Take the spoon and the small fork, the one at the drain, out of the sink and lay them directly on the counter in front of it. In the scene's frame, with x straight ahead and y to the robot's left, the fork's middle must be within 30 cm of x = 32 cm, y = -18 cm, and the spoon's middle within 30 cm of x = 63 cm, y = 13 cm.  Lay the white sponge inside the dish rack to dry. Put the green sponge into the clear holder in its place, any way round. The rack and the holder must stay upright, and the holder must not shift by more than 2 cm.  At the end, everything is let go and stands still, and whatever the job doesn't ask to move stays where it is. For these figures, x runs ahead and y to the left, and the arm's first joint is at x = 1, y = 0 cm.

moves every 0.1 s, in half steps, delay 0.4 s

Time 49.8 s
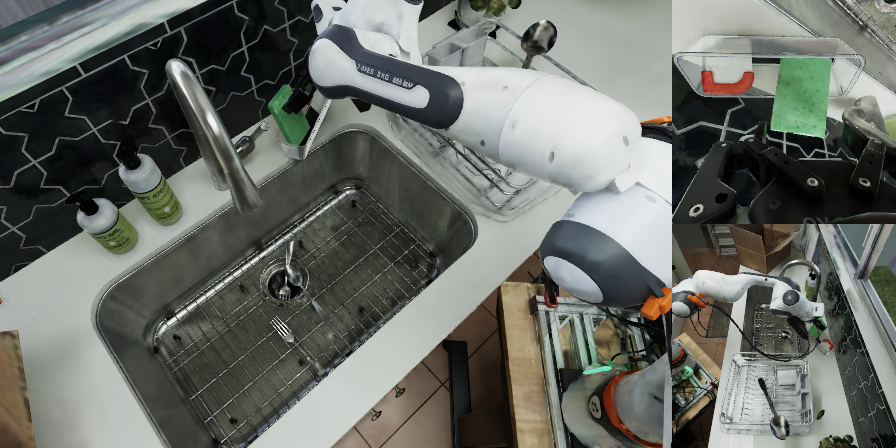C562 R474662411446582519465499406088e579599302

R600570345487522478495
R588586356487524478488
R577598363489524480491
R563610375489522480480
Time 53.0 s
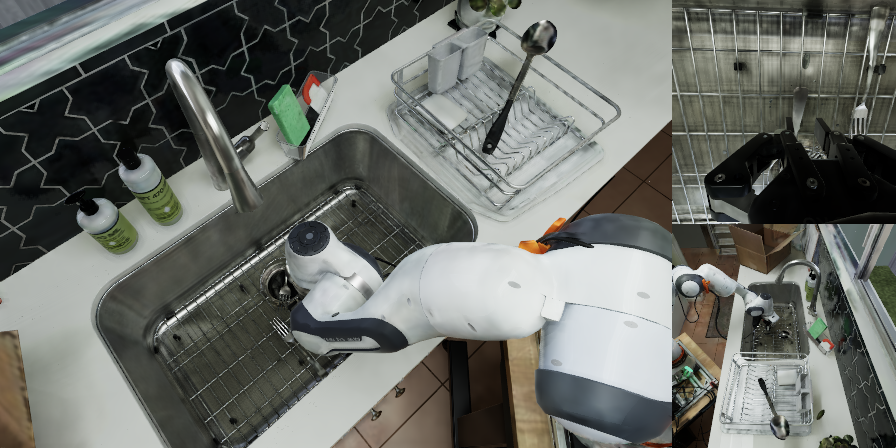C562 R485741322500600499423499436031e563602274

hold
R506502500
R507500501
R507500501
R504498501
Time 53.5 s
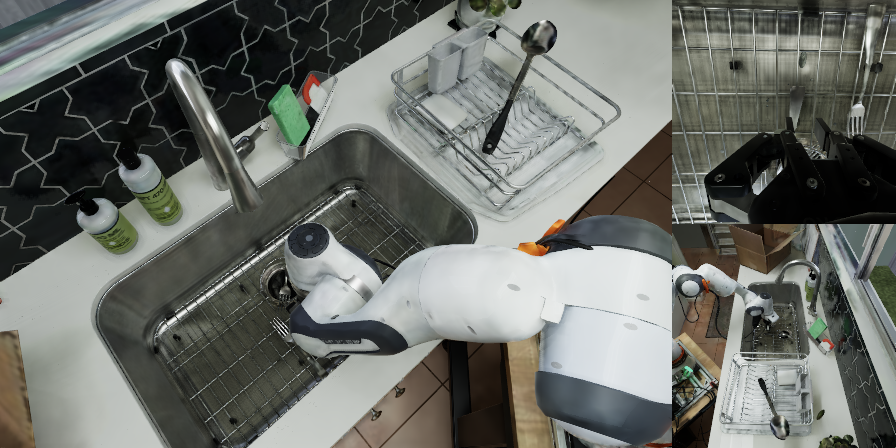C562 R484741322500600499423499436031e563602274

R503496500
R501496498
hold
hold
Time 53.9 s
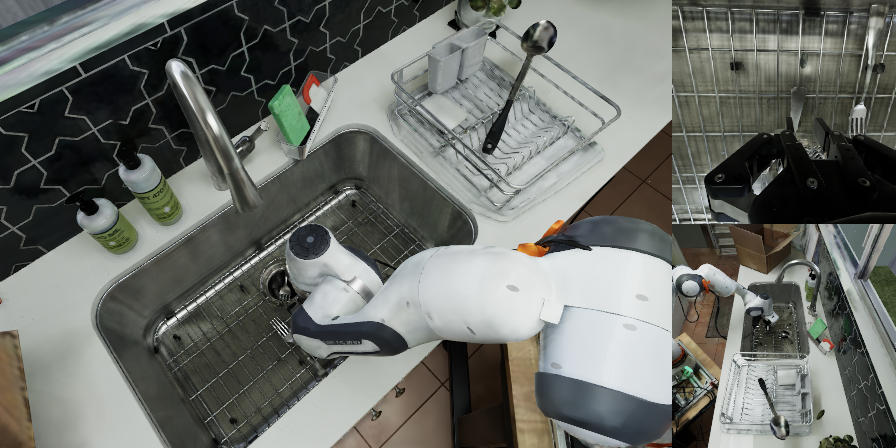C562 R485741322500600499423499436031e563602274

hold
hold
hold
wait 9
R500516506500502500495
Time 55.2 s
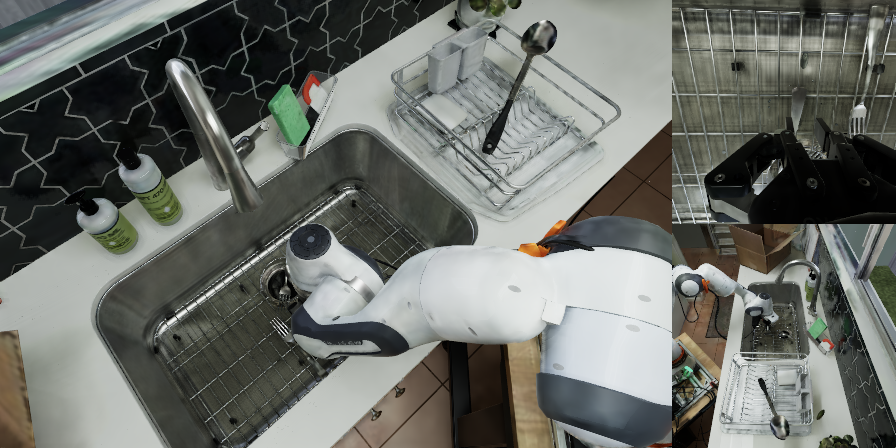C562 R485741322500600500423499437031e563602274

R501528508500506500495
R499530510500506500500
R497536513
R494540513
R492540512
R491540511
R488536511
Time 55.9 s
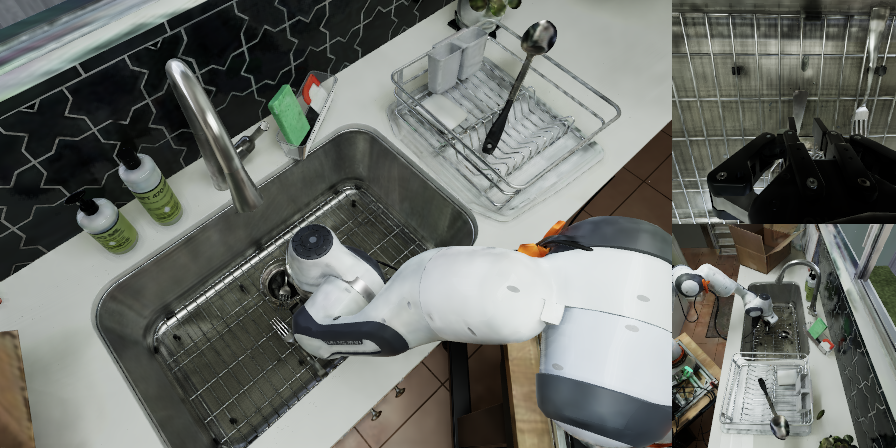C562 R486742322500600499422499438026e563602274

R485534508
R485532508
R482532508
R482528508
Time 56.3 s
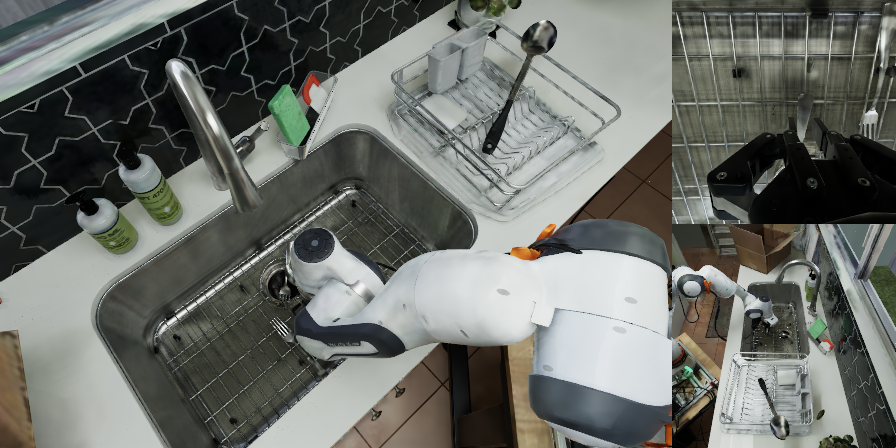C562 R487746322500600500421500438026e562604274

R481524510
R481520510500500503490
R481518510500500503490
R482518508499500502493
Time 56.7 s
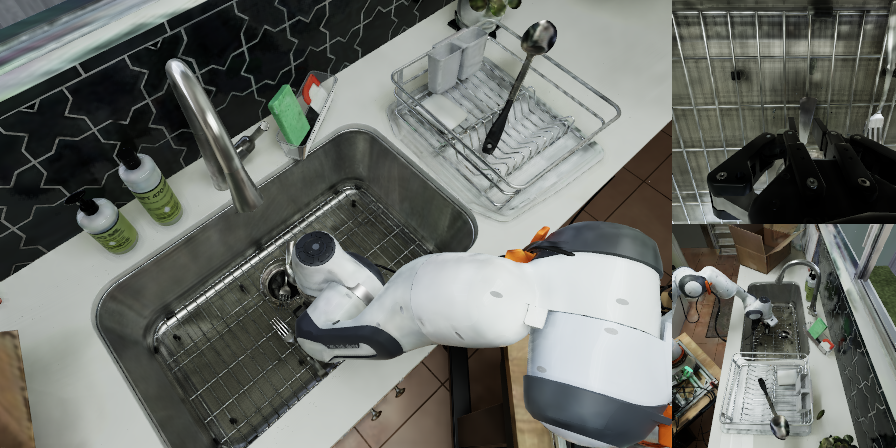C562 R487748322501600500421500439026e561605274

R482518508
R485516508
R489514506
R495508503
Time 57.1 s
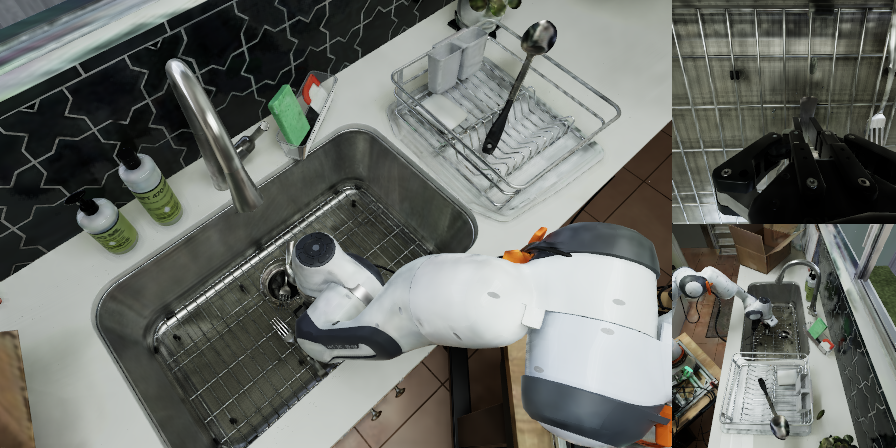C562 R487748322500600500421500439016e560606274

hold
hold
R503494497
R504494498
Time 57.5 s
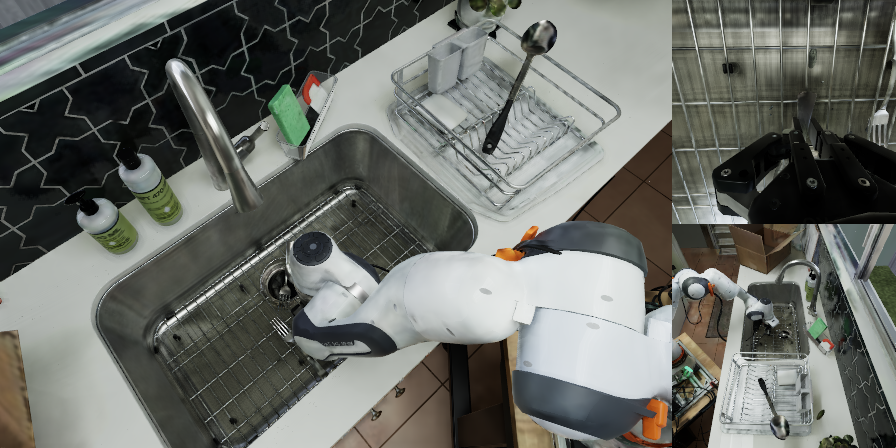C562 R485751323500600500421500439016e559608275

R504494498
R504496498
R504496498
R504496498
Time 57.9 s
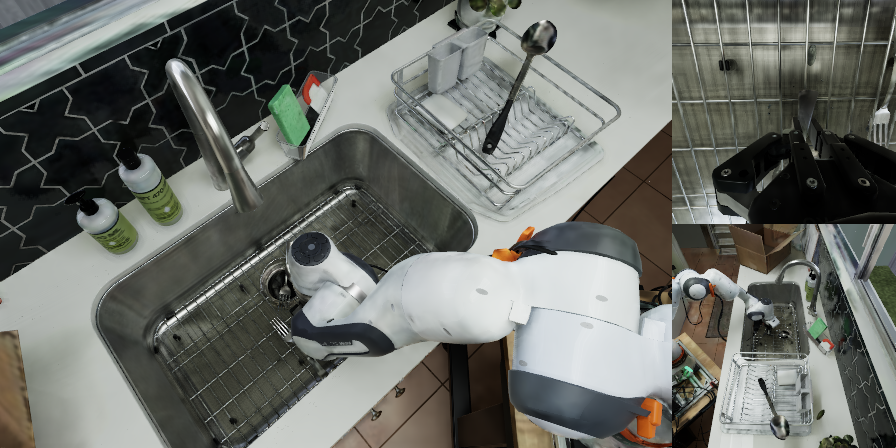C562 R484751323499600500421499439016e559609276

R504496498
R504496498
R504496498
R504496498
R504496498
R505496497
R505498497
R507498498
R504498498
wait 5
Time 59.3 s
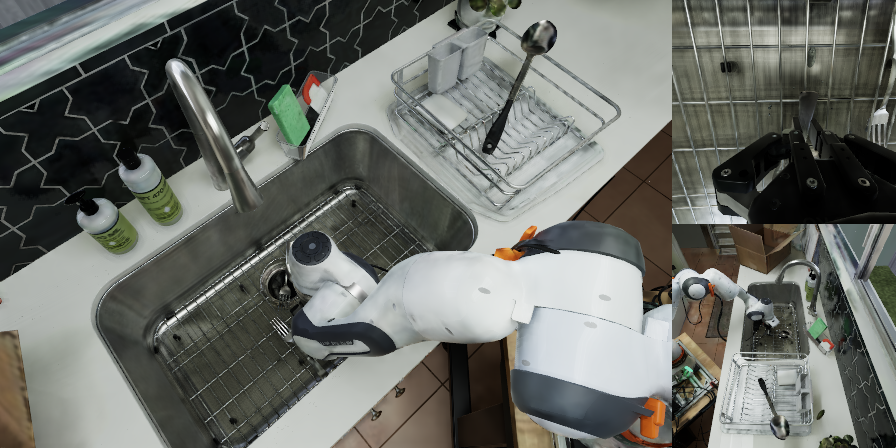C562 R485751323500600499421499439016e559608276

R500502500501500498484
R500502500503500500484
R500502500503500500486
R500502503503500500486
R500502503502500501486
hold
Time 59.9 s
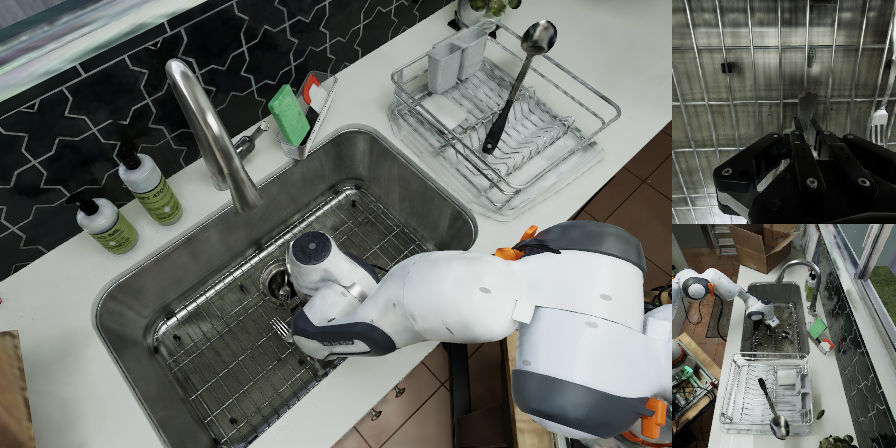C562 R485750323500600499421499439014e559608276

hold
hold
hold
R500488503
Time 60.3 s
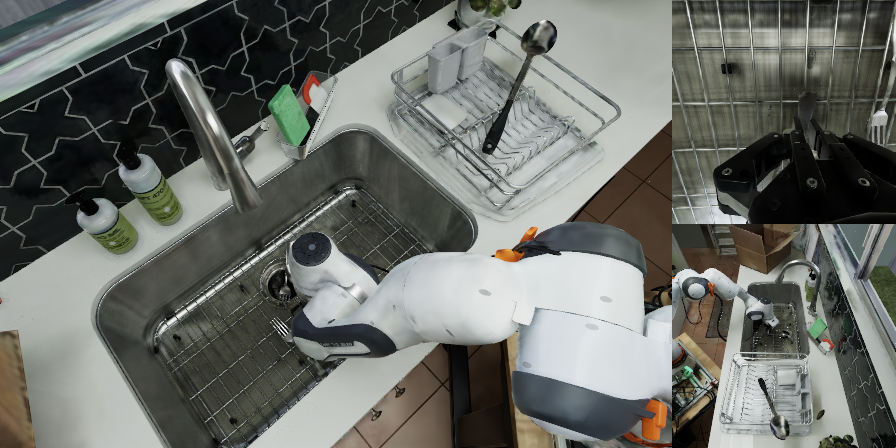C562 R485750323500600499421500439014e559608275

R499476502
R499476502
R497478500
R498486499
R501490498
R501494498
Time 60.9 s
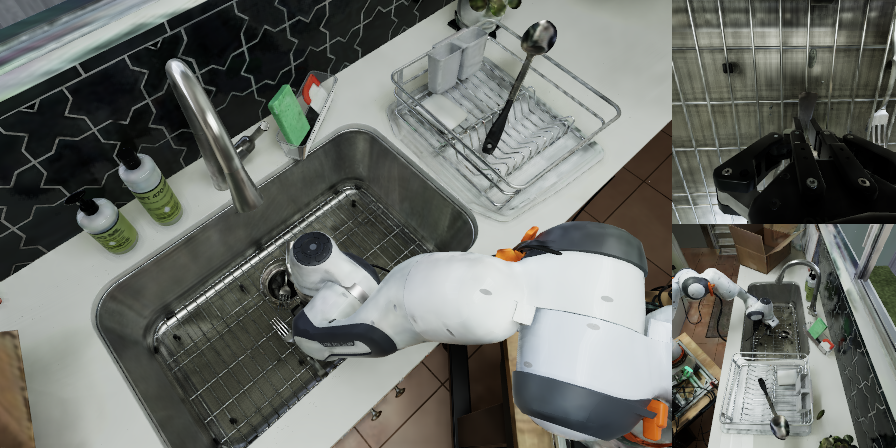C562 R485750323499600500421500439014e559608275

R501494498
R501494498
R501494498
R501496498
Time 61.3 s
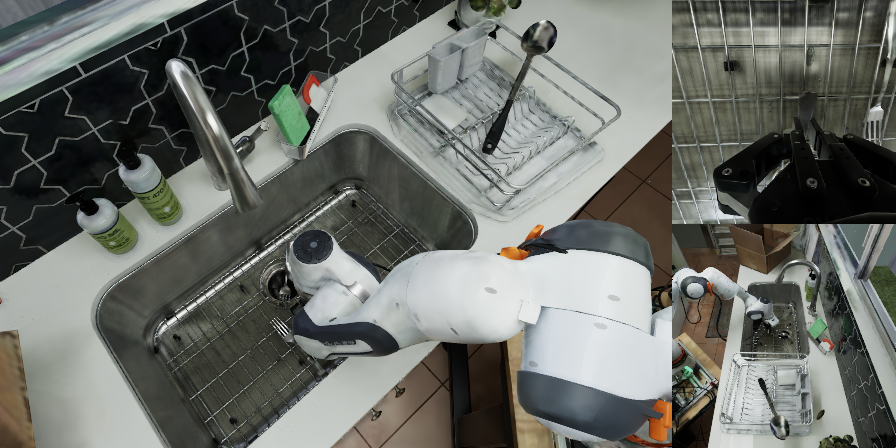C562 R485748323499600500421499439014e560607275

hold
hold
hold
hold
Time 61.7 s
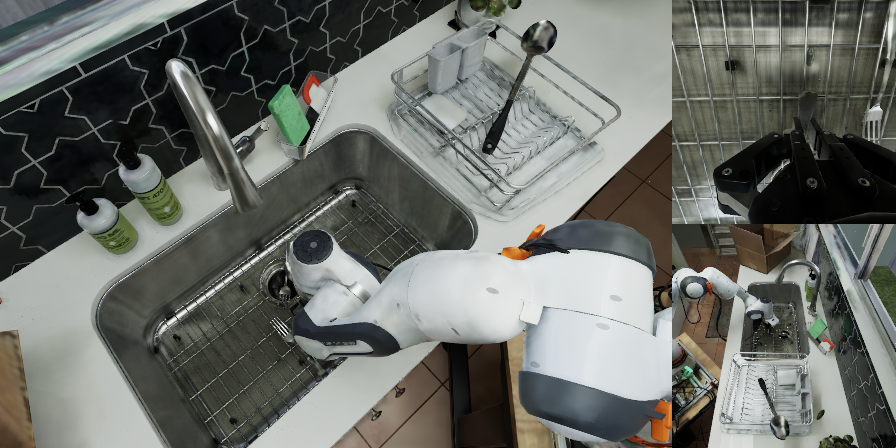C562 R485748323499600500421499438014e560606275

hold
hold
hold
R496462499
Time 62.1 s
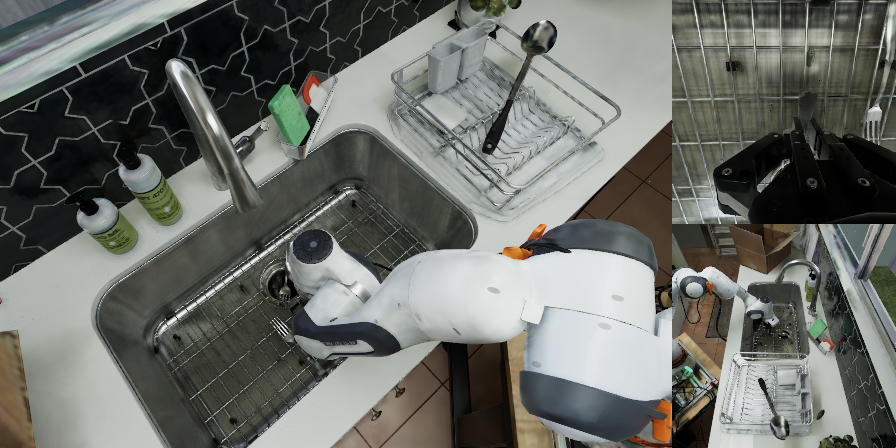C562 R485747323499600500421499438014e561606275

R495424496500502500490
R472396471502516501490
R453384444505530504490
R439390418506542505490
R431404403507548504490
R440412408509552502490
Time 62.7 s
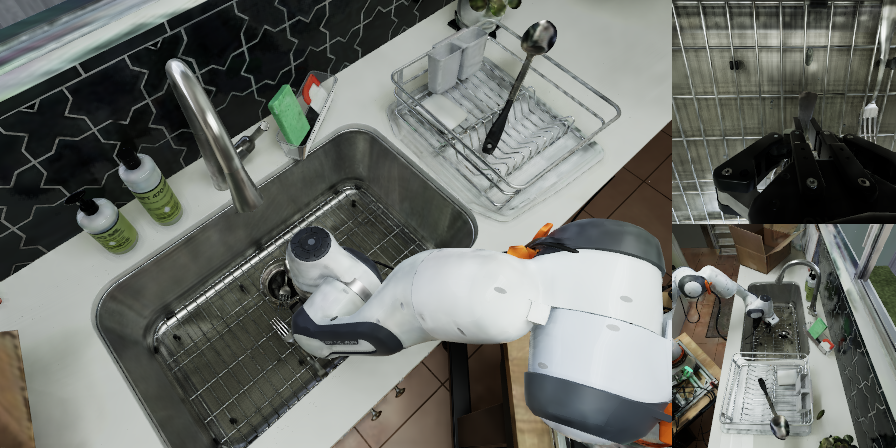C562 R485743323500600501421500439014e562604273

R445414420509554502490
R459410435509556502490
R469404444507556501490
R478398449507556501490
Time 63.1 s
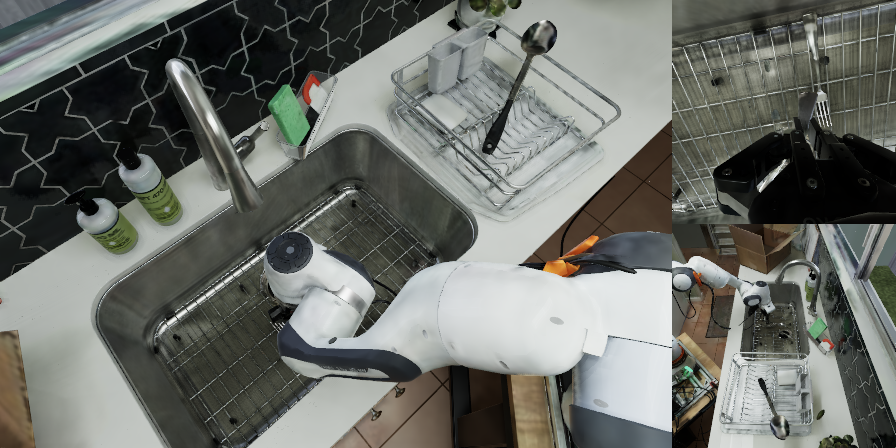C562 R476726312498600503410500456014e567597266

R482394447504556501490
R482392445504556501490
R483392443504556501490
R487398439506554502490
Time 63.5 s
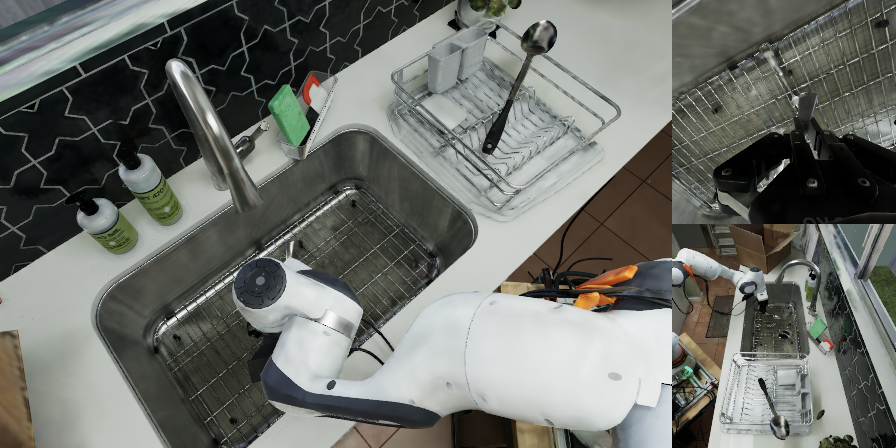C562 R471712300500600508401501483014e571593258

R490406436506554502490
R502420428504554501490
R512432423504554501490
R524450420504552501490
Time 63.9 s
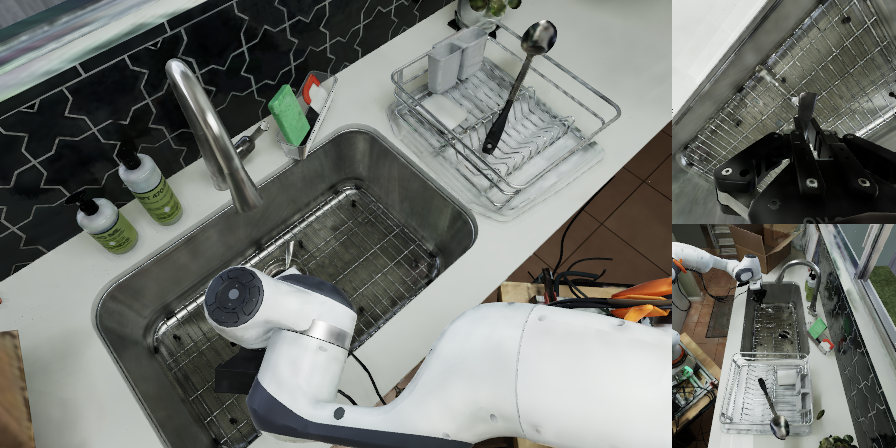C562 R470696293503599510401501513014e576589254

R532462417503552503490
R528476434500538503490
R538488432500536503490
R545494430499536502490
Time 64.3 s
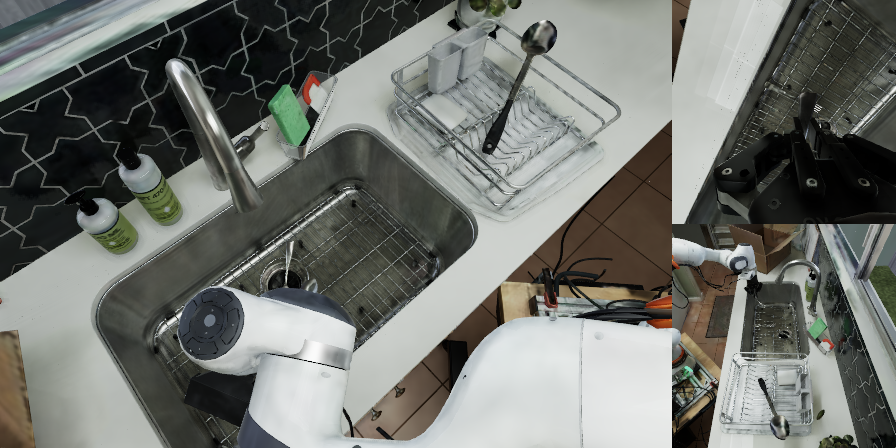C562 R472685282506599511409501540014e581585252

R545496433499534502490
R549504426497534503490
R549510426497534503490
R546512432496530505490
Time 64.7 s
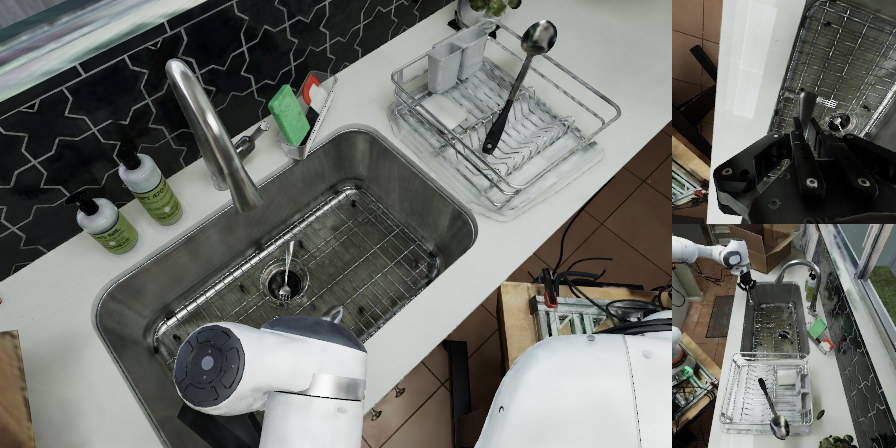C562 R477681273509599512420500560014e586582250

R529526448498520506490
R513532466498510506490
R499538480498504509490
R491536486498500509490
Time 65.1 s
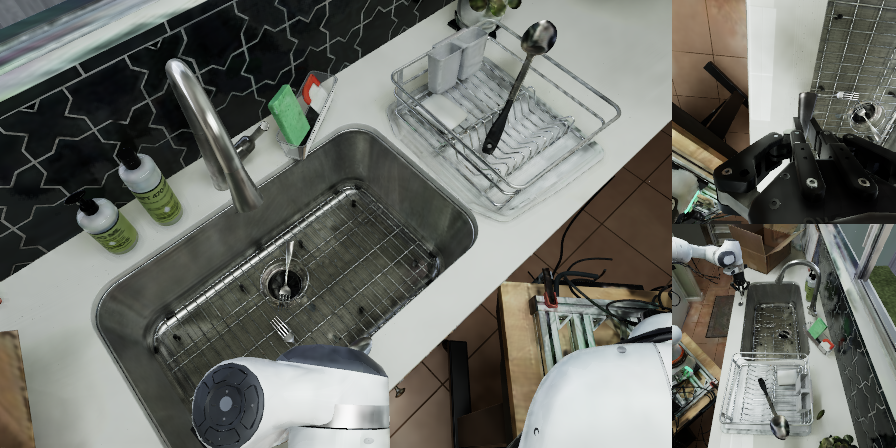C562 R486683262512599510434501575014e591580250

R486532485498500509490
R482520484496498507490
R479518482496498507490
R475518481496498507490
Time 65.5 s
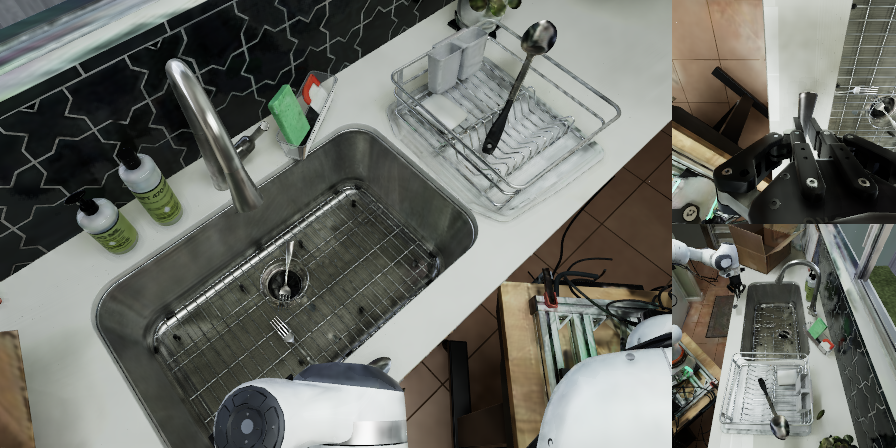C562 R490687260513599510438501578014e593579251

R475522481496498507490
R473526482496498507490
R473526482496498507490
R472522481496500507490
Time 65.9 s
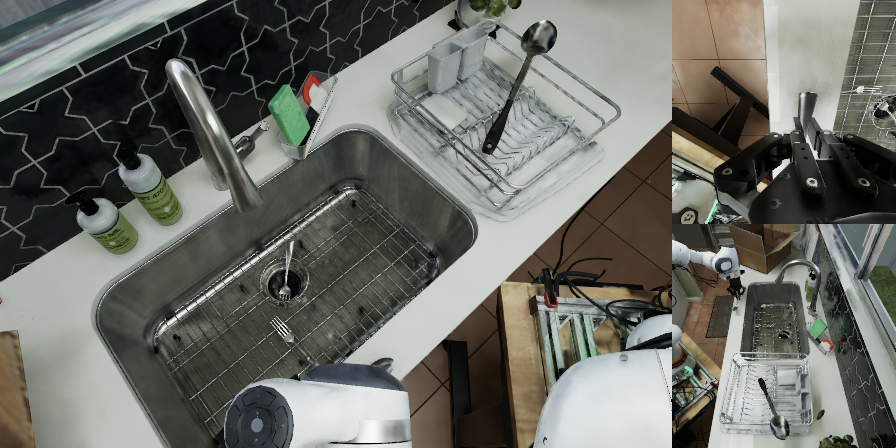C562 R491690260513599510438501579014e593579250

R472516481496500507490
R470510482496500507522
R470508482495498509522
R470506482495500509522
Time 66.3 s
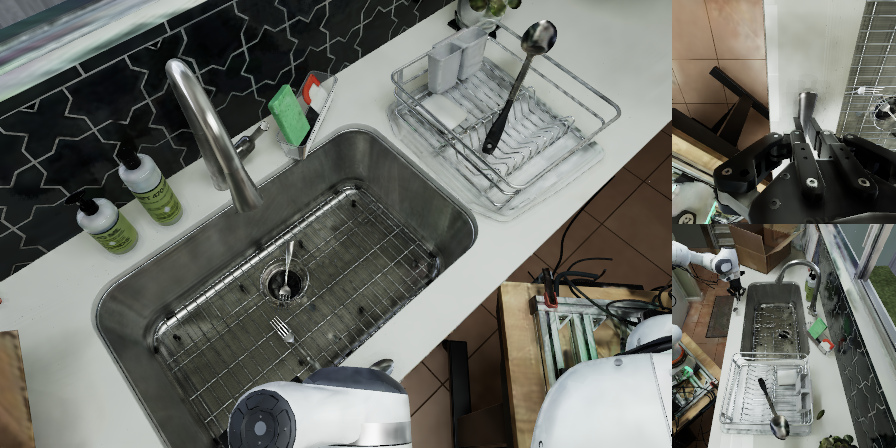C562 R492692260513599510438500578014e593579250

R473508482495500509513
R478508486496498505500
R485506493
R490504499
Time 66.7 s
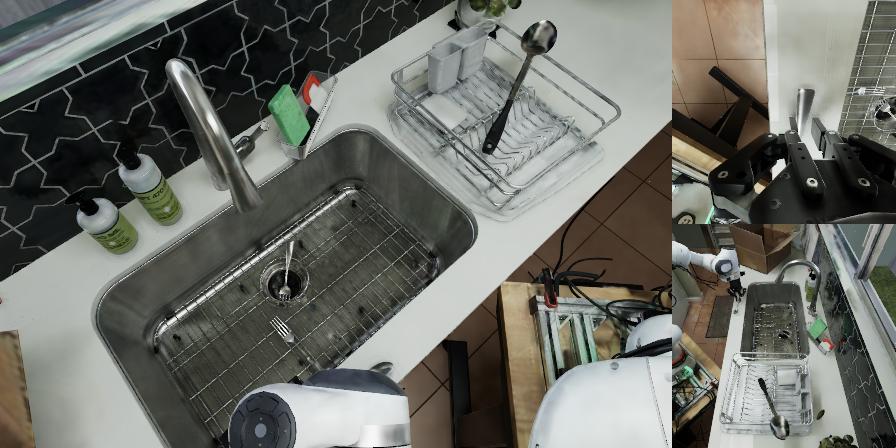C562 R491693260513599510438500578028e592579249

R492500503
R493496505
R496496502
hold
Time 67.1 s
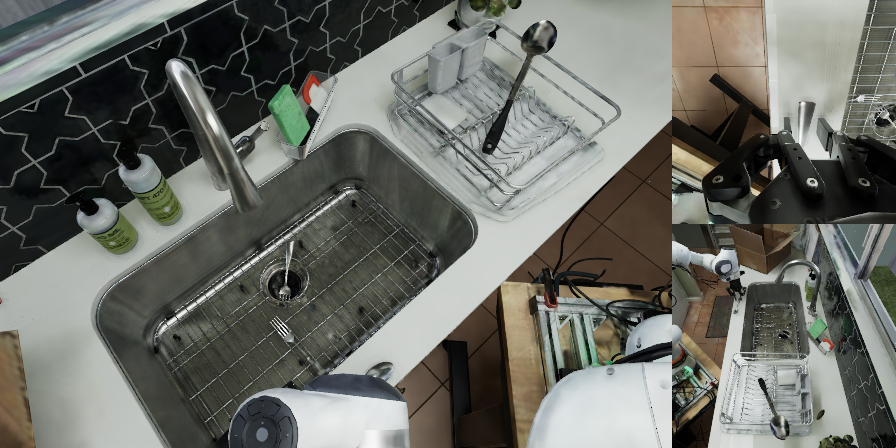C562 R489694257510599508438500579036e592580249

hold
hold
R504500498
hold
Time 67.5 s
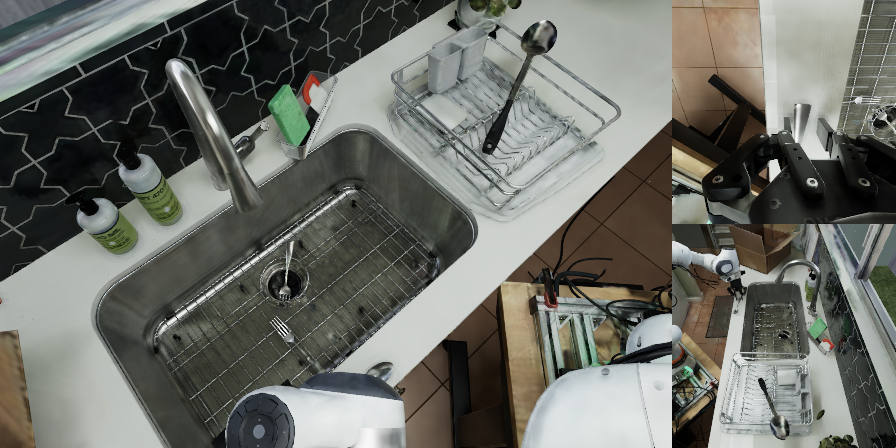C562 R488694258510599508438499578036e591580249

hold
hold
hold
hold
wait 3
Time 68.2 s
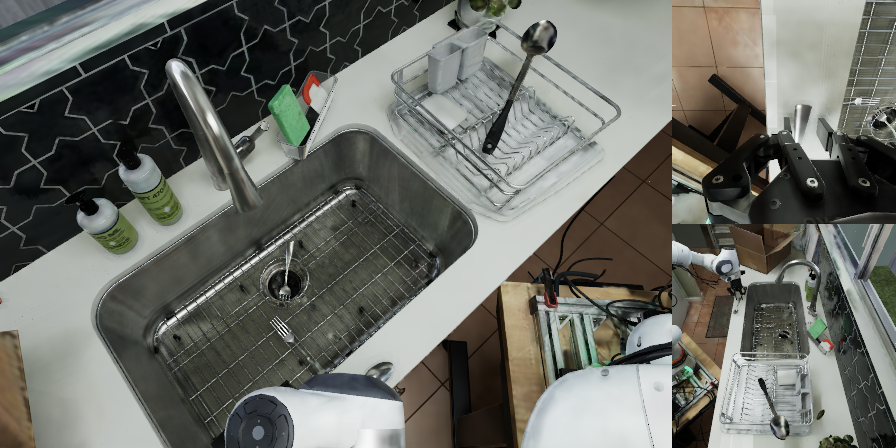C562 R488694258510599508437500578036e591580249

R500476500
R499452502
R487434524503494500500
R478422547506488500500
R460444592510476498500
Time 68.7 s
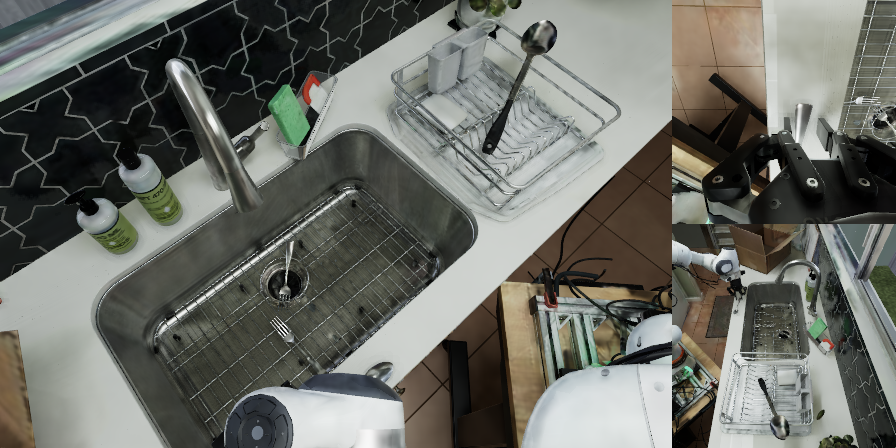C562 R488694258510599508437500578036e591580249

R442472625511466496500
R434510646515460495506
R427540654518458492506
R431574644521458491505
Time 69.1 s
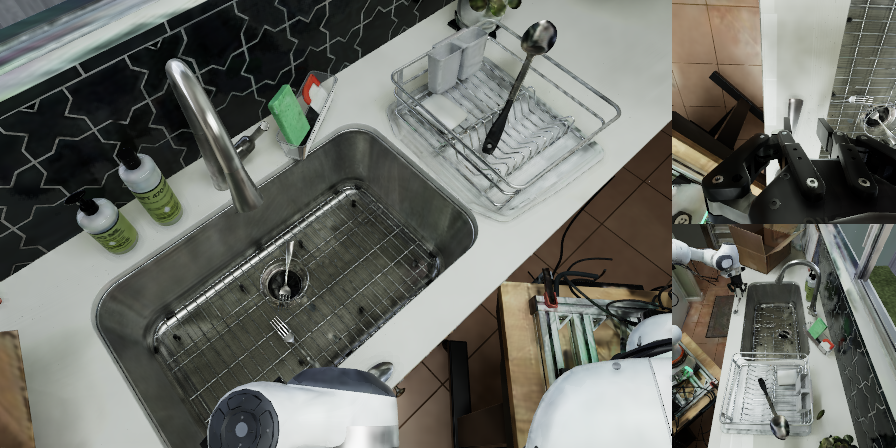C562 R485686260511599509435500576036e591580249

R431596631519458493500
R437616618518460494500
R444624610515460495500
R448628606514462496500
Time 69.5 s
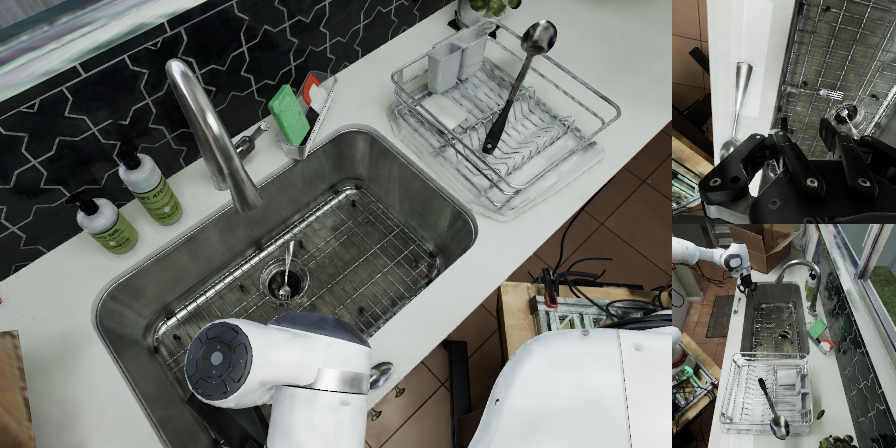C562 R478685279511598514422499563042e584584251

R449626604513462498500
R454622605511464499500
R455618607511464499500
R461606609510468498500
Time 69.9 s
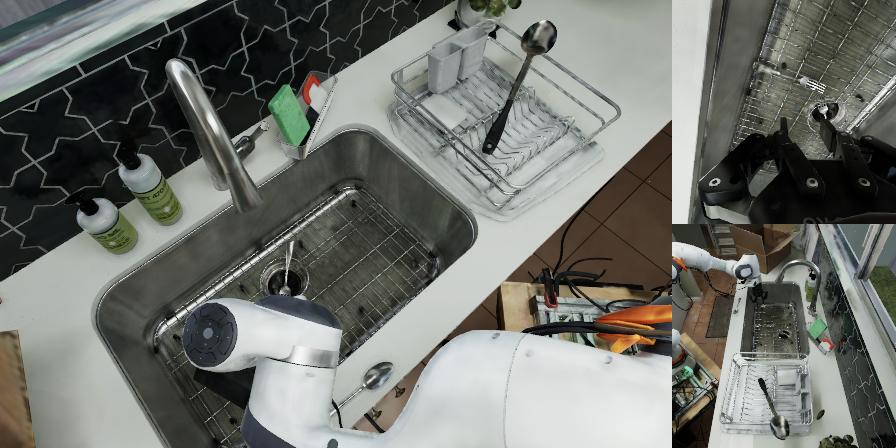C562 R471704299511596525410499544043e570595251

R464596612508470499500
R470580614508474499500
R474568615507476501500
R480556615507478501500
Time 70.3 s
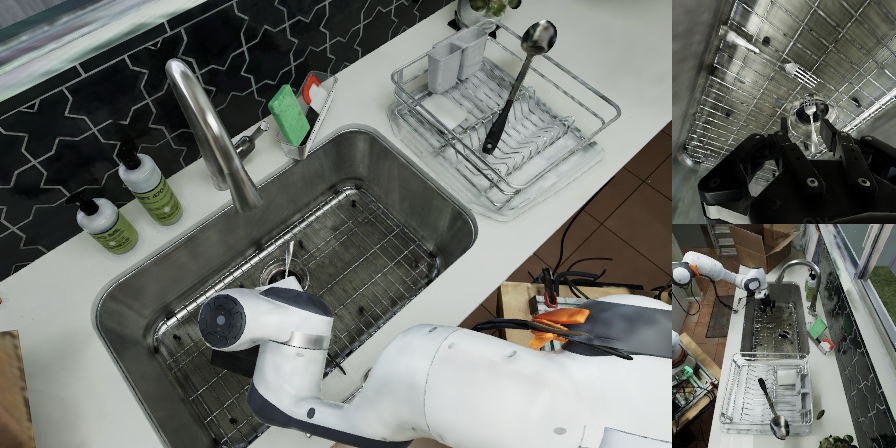C562 R467720313509595531405500530043e561604254

R483546615504480501500
R487532610504484501500
R488520606503486503500
R487508595502490504500
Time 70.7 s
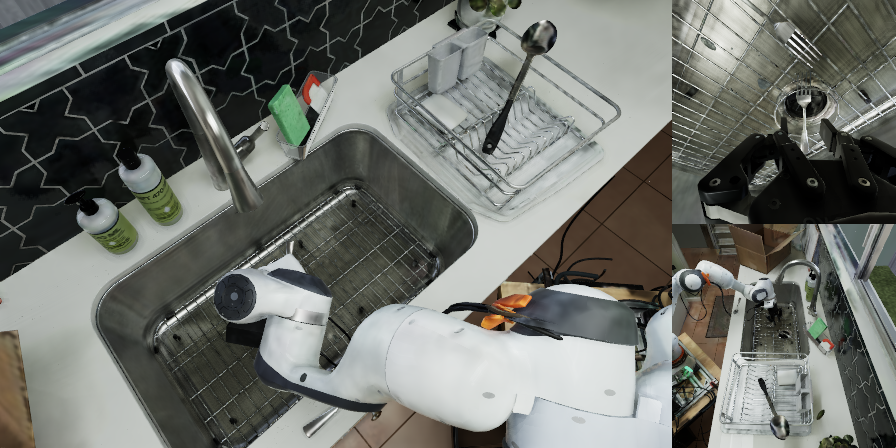C562 R466732330508593535402501519043e555614260

R489502583502492504500
R486498565502494504500
R487498552502494504500
R485500529502494504500
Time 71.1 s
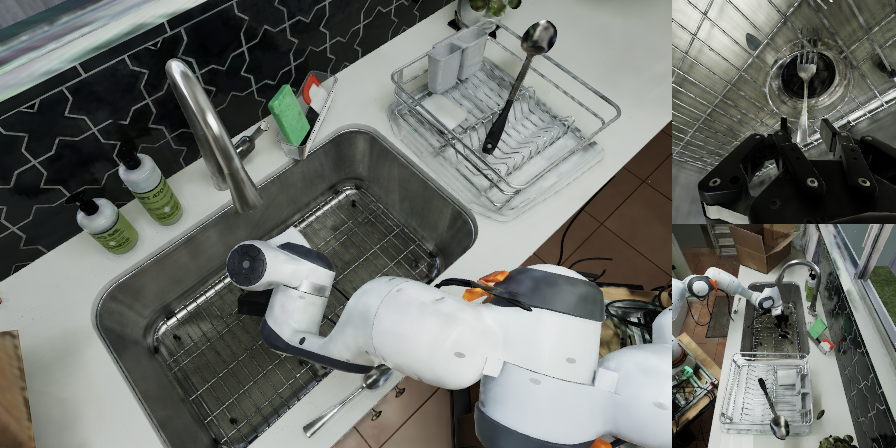C562 R467737347507593536401502514043e552620269

R485502514502496504500
R486504504
R486504498
R487504499
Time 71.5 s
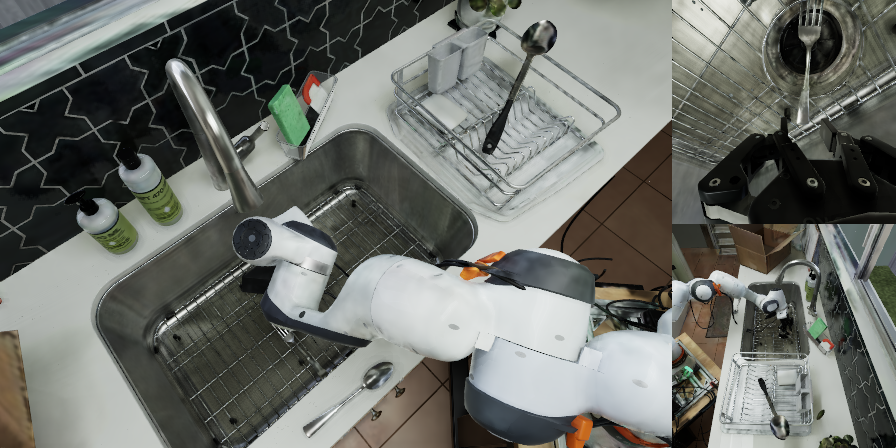C562 R467736357506593537401501513043e552623274

R489502501
R492502501
R496502502
hold
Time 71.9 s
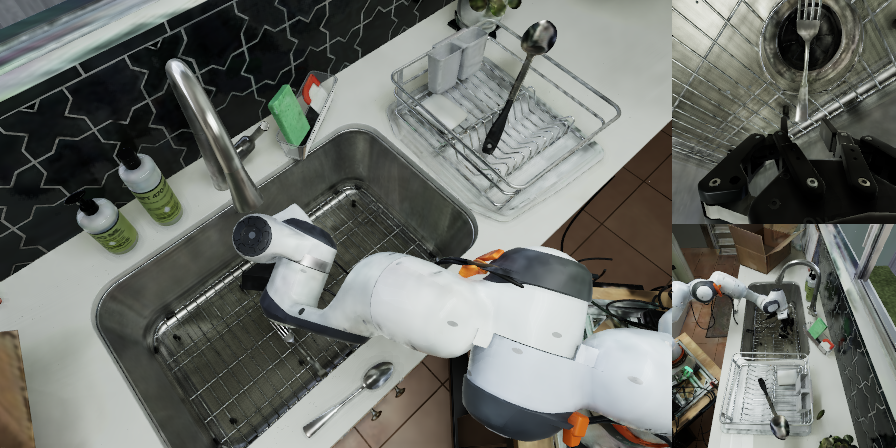C562 R466737358506593537401501512043e551623275

hold
hold
hold
hold
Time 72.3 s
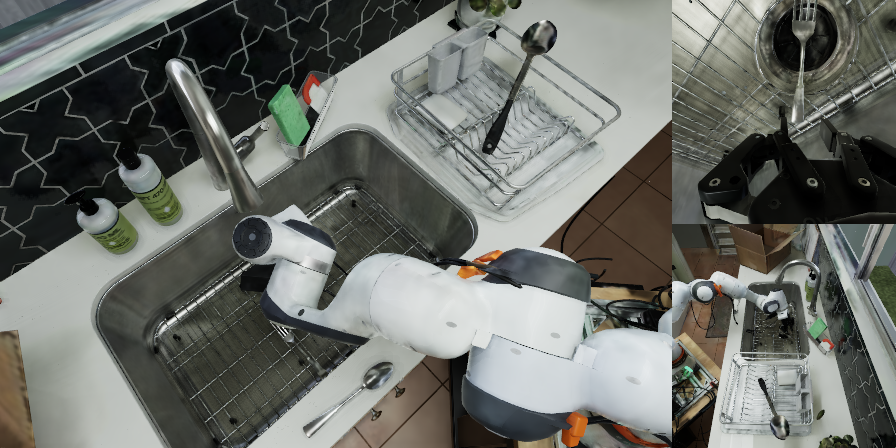C562 R465737358504593538401500511043e551624275

R504514517
R505528528
R504530530
R501536533500498500500
R496534529
R492532525
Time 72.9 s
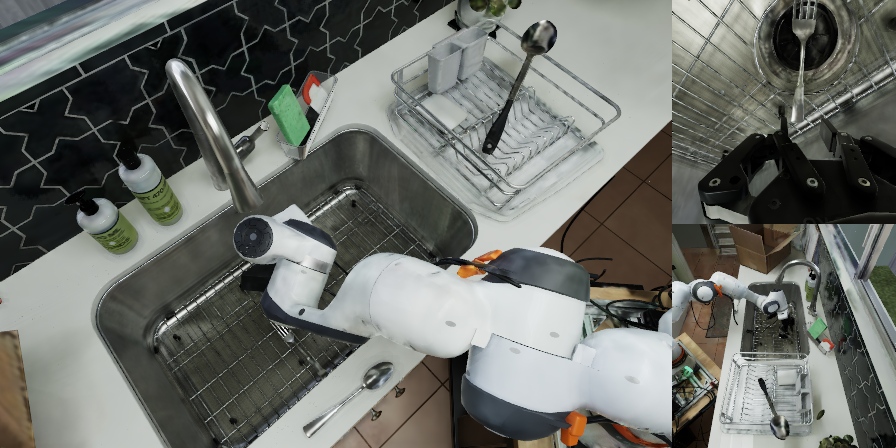C562 R465738359504593538401500511043e551624276

R491522516
R490520512
R491518508
R491518508
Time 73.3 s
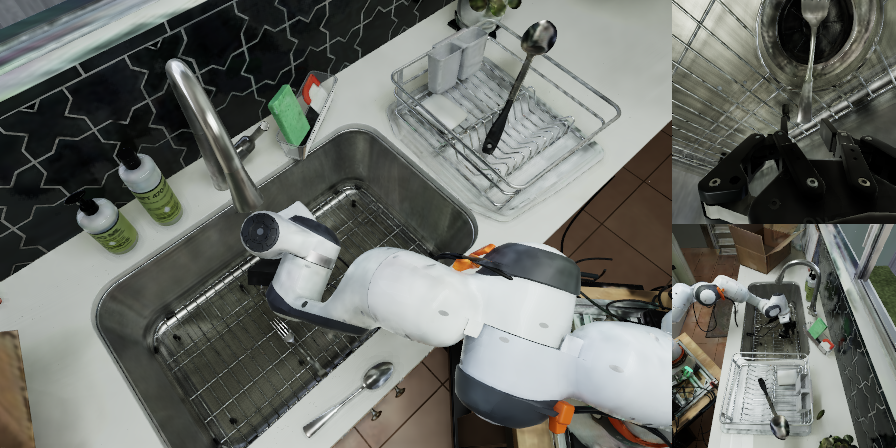C562 R467742364504593538401500510043e551627279

R492518506
R492520509
R492520509
R493516508
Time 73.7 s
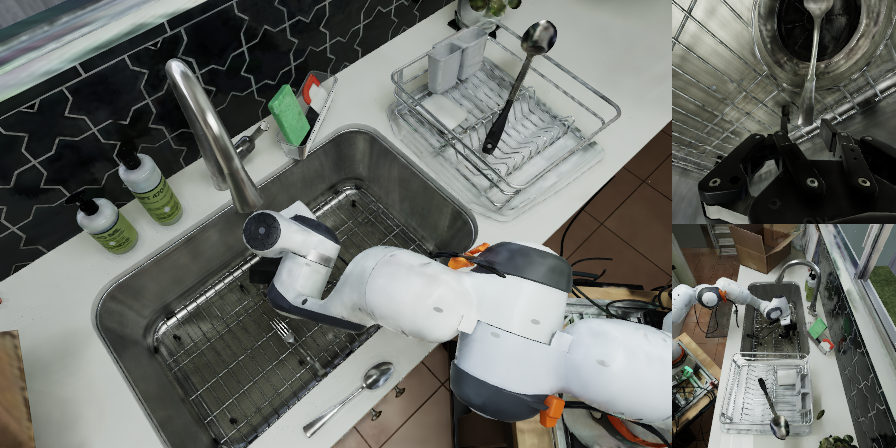C562 R467745366504593538401500510043e550630280

R493510505
R493506502
R492502501
R493500499
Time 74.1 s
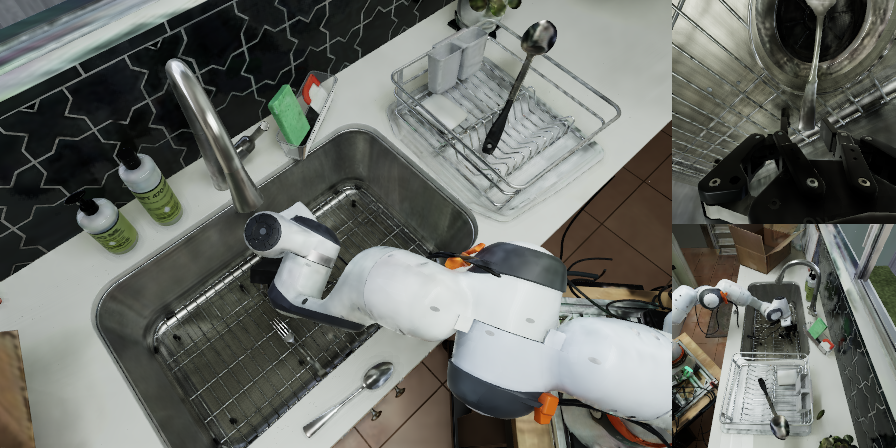C562 R467748367504593538401500510043e550632281

R494500500500500500460
R497502500498500499460
R500502500498500499460
R503502500498500499471
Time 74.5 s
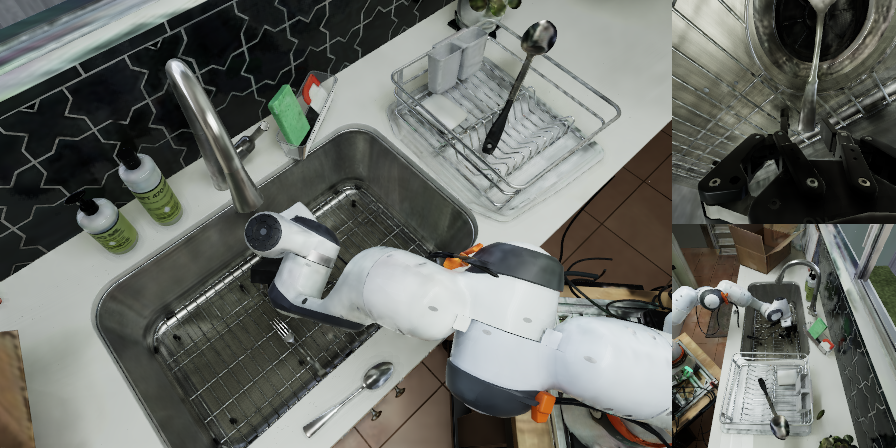C562 R466749367503593538401500510043e550634282

R504500498498500499480
R504500498498500499481
R504500498500500497481
R504500498
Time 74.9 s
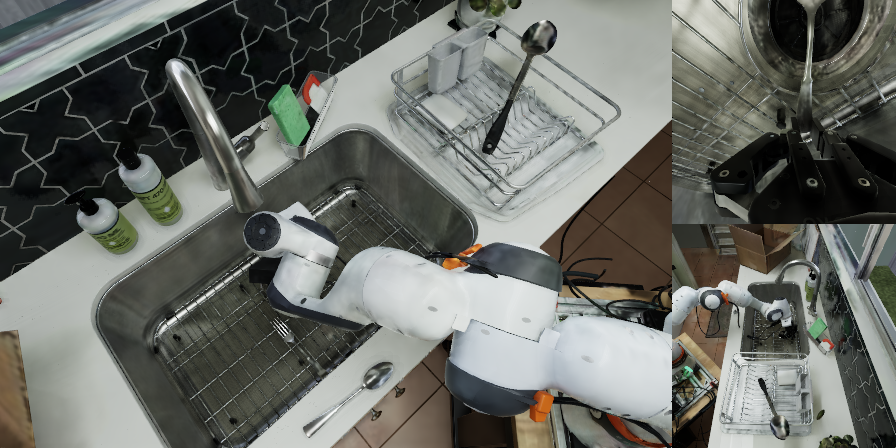C562 R466749367503593538400499510020e550634282

R504500498
hold
hold
hold
hold
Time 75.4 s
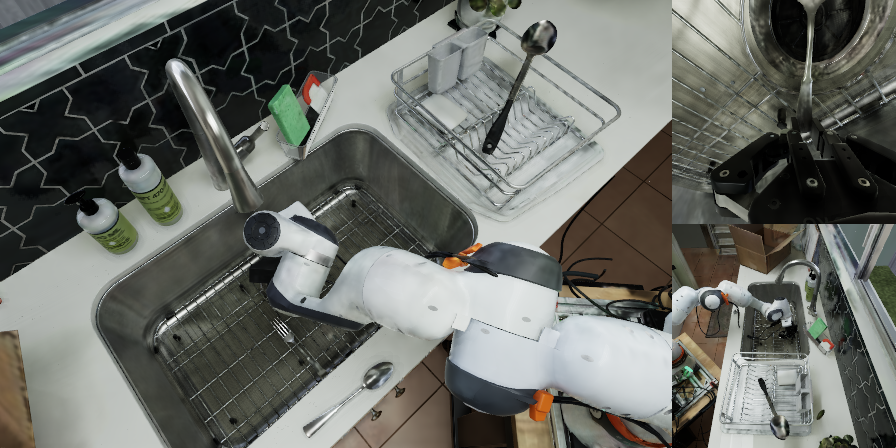C562 R466749367503593537400500510020e550634282

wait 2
R503496515
R505492534
R505486552
R505482565
R502448549
R501418530
R524418494499502502490
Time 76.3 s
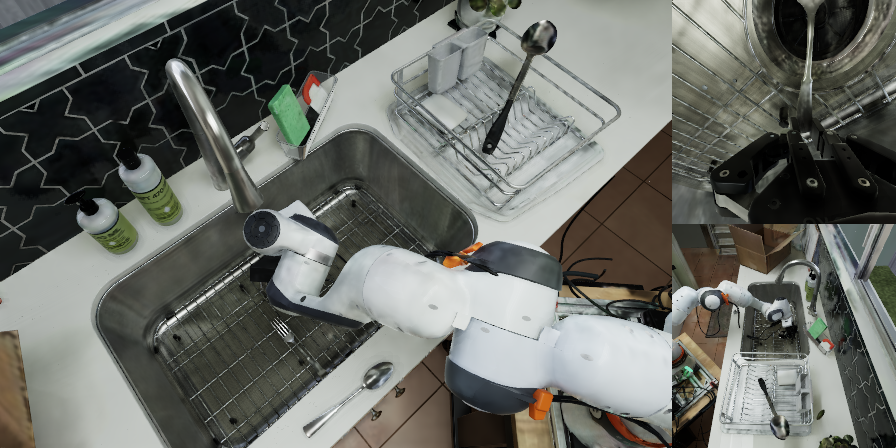C562 R467749369504593537400501510020e550634283

R550424467496504502490
R573438452496506502490
R594454441494506500490
R602464435496506502490
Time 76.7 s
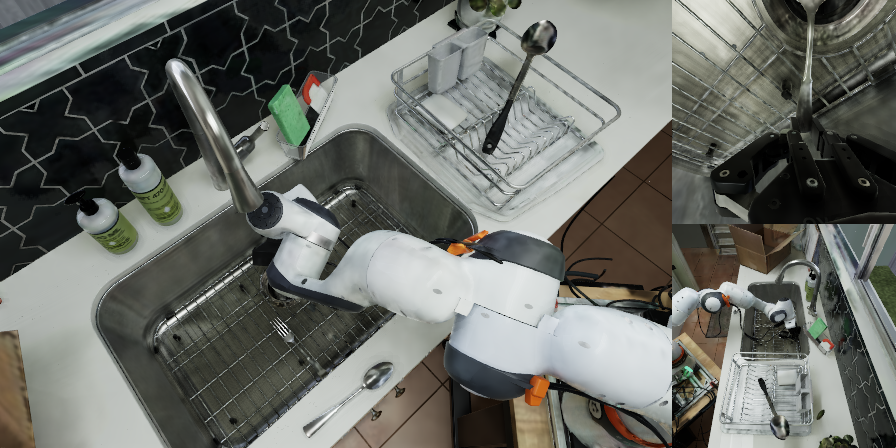C562 R467744376504593538400500510020e551633286

R607472431496508502490
R588474444497506503490
R586464447498510506490
R584452449496512507490
